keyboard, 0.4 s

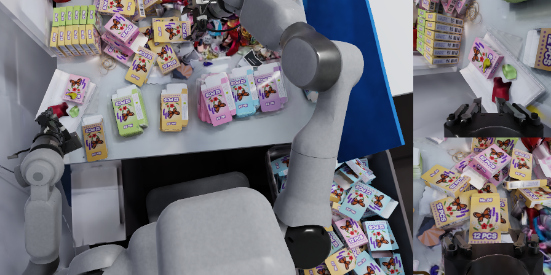R -72 1051 548, -53 84 12, -11 -20 97, 77. L -476 1071 273, -26 71 65, 26 71 -66, 24. Camera 1145, 0 98 18, 100 0 0

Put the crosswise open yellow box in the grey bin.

R> a2 f2 w1 L> x1
